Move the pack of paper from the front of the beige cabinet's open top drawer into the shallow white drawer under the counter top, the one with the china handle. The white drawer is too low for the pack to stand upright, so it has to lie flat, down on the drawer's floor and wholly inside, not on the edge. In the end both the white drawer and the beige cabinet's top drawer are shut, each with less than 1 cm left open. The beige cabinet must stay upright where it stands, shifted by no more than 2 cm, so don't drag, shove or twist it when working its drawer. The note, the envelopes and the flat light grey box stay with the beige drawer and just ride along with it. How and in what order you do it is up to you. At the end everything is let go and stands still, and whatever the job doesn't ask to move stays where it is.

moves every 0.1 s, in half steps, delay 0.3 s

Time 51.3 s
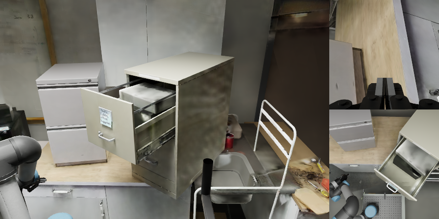C524 R316744542569540560490588453001

R649340422507512500499
R650340421507514500499
R648342420508516498499
R649342418508516498499
R647342417507518497499
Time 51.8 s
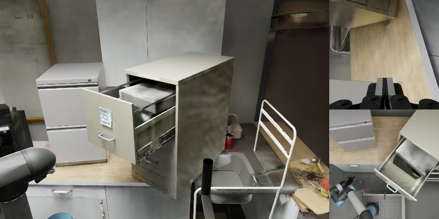C524 R335721532572539557486589457001

R647342417508520495499
R647340414508522495499
R646338416508526495499
R646338419509530494499
R647336421507536493499
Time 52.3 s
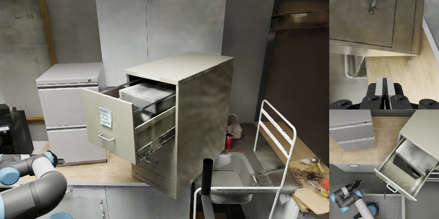C524 R360695520578535551483591463001

R641348439505540491499
R636358454502544492499
R625388488501536494499
R614414516500528496499
R594444534501518498499
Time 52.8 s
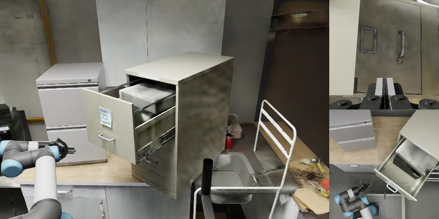C524 R380673510586531541481593469001

R576466544501510498499
R551484536
R531494526
R517500515
R506502509
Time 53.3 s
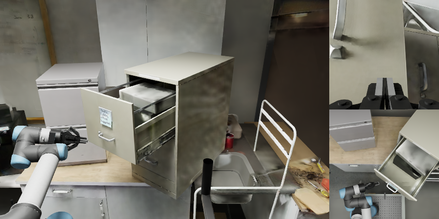C524 R397659511592529526479594473001

R502504504
R499504502
R499504502
hold
hold
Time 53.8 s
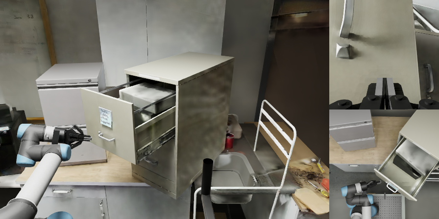C524 R401657514593528526479594473001

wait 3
R504500505
R508502510
R511502516
R515502518
R515502521
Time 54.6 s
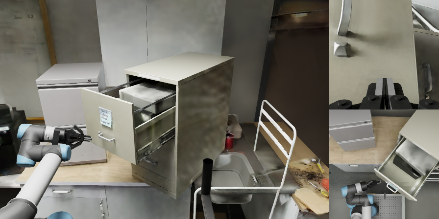C524 R401658514592528526479594473001

R515502521
R518502525
R521502527
R529500537
R536500545
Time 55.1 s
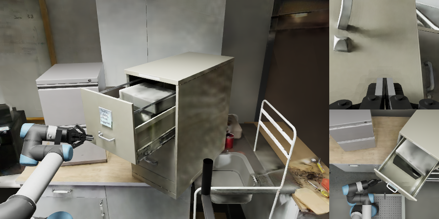C524 R403658517592528526479594473001

R548500560
R557500572
R568500589
R577500599
R586500612
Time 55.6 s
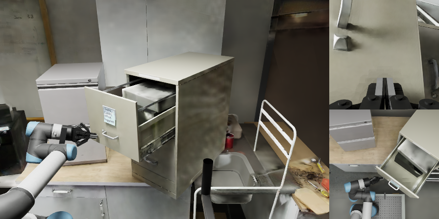C524 R407658523592528526479594473001

R593500620
R597500628
R600500632
R601500633
R603502634
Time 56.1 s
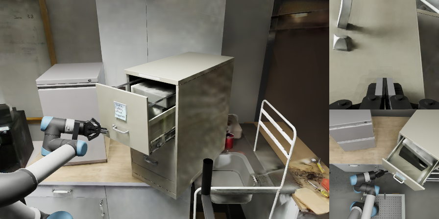C524 R418658537593528525479594473001

R602502636
R602502636
R596502630
R593502623
R577502604
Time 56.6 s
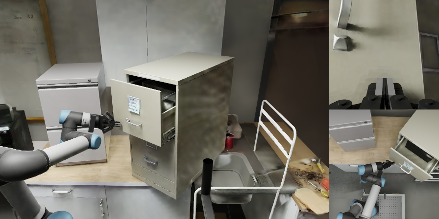C524 R433658556593528525479594473001

R564502586
R545502561
R528500538
R517500522
R509500512
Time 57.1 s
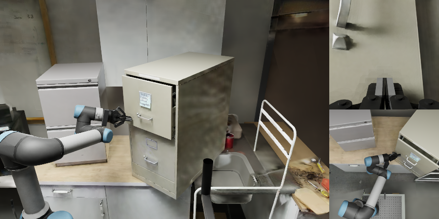C524 R446658573593528525479594473001

R505500508
R504500505
R502500504
R502500504
R504500505
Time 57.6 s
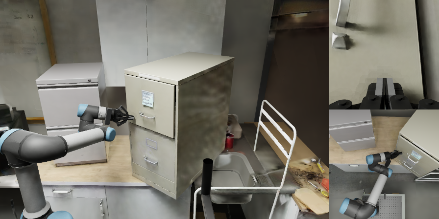C524 R448658576592528526479594473001

R506500506
R506500509
R506500509
R506500509
R506498509
R508498510
R506498509
R508498510
R508498510
R508498510
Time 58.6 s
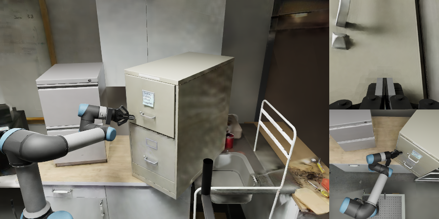C524 R449658577592528526479594473001

R506498509
R506498509
R506498509
R506498509
R506498509
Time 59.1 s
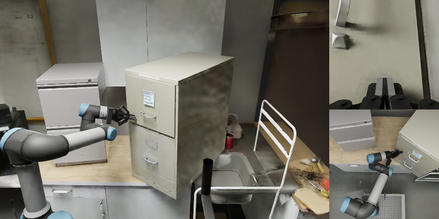C524 R450658578592528526479594473001

R506498509
R506498509
R508498510
R506498509
R506498509
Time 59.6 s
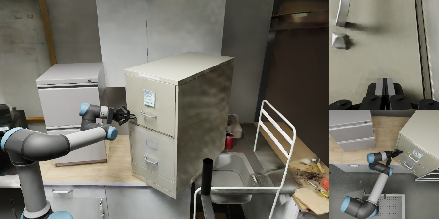C524 R450658579592528526479594473001

R500500500
hold
R498500499
R498500496
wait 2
R499496497
R498496499
R498496499
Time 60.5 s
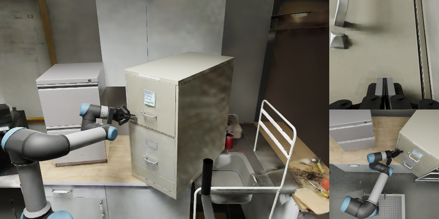C524 R450659579592528526479594473001

R485492491500500500514
R470490484500500500514
R441484471500500500540
R417480459500500500540
R401478451500500500540
R391476447500500500540
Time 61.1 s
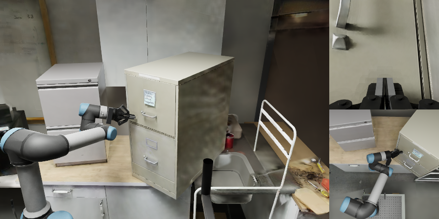C524 R449658578592528526479594473006

R404478453500500500540
R417482459500500500540
R444488473500500500538
R464494482500500500532
R480496490500500500523
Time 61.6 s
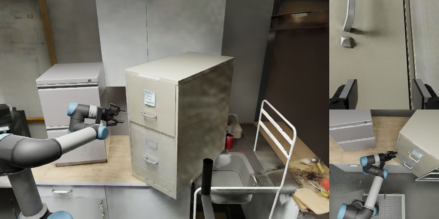C524 R437655572592528526479594473047

R490498496500500500510
R494500499
hold
hold
hold
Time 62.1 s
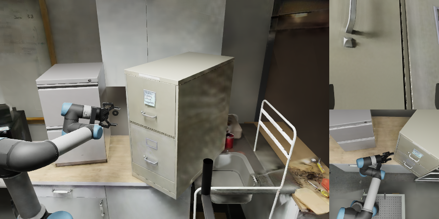C524 R430653569592528526479594473085

hold
hold
hold
hold
hold
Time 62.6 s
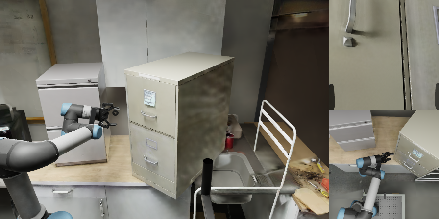C524 R429653569592528526479594473085

hold
hold
hold
hold
hold
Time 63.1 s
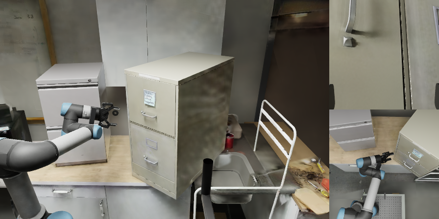C524 R429653569592528526479594473085

hold
hold
hold
hold
hold
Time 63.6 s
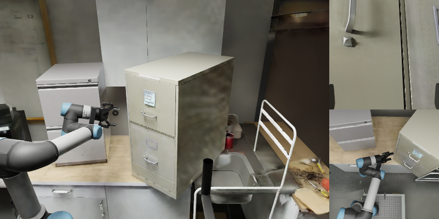C524 R429653569592528526479594473085

done
